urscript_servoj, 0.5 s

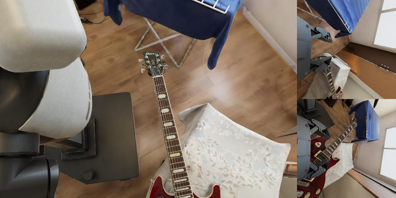R joints 32 -36 -57 -153 -13 63 79, 298 -337 164, 52 49 -70, 73 -68 7, 81. L joints 24 14 65 -152 15 83 -73, 286 394 140, 78 -39 -50, -27 -92 29, 56. Camera 241 -220 749, 4 30 -95, 99 -13 0
servoj([0.5623, -0.6208, -0.9944, -2.6780, -0.2325, 1.0924, 1.3774]) # right
rq_move(31) # right
servoj([0.4176, 0.2380, 1.1410, -2.6596, 0.2683, 1.4461, -1.2743]) # left
rq_move(100) # left

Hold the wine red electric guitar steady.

servoj([0.5477, -0.6917, -0.8928, -2.6715, -0.2322, 1.0601, 1.3440]) # right
servoj([0.4025, 0.1854, 1.0968, -2.6397, 0.2695, 1.4533, -1.2462]) # left
rq_move(131) # left
